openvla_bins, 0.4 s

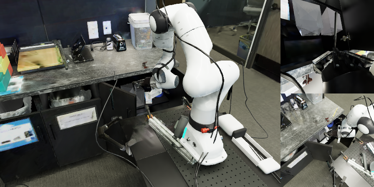R -42 -74 1488, -76 1 65, -61 31 -73, 9. Camera 1097, 0 -82 -57

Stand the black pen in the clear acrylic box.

117 126 131 130 117 145 0
